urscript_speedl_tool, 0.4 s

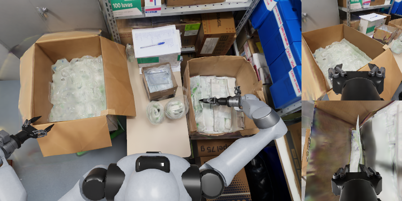R 323 1266 431, -77 59 23, 61 79 2, 34. L -570 1027 244, 41 60 69, 87 -4 -49, 90. Camera 1307, -2 95 33, 100 2 0

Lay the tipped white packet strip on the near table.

speedl(in_tool([-0.015, 0.017, 0.042, -0.58, 0.00, -0.15]), a=5) # right
rq_move(187) # right
speedl(in_tool([0.000, 0.000, 0.000, 0.00, 0.00, 0.00]), a=5) # left
rq_move(0) # left
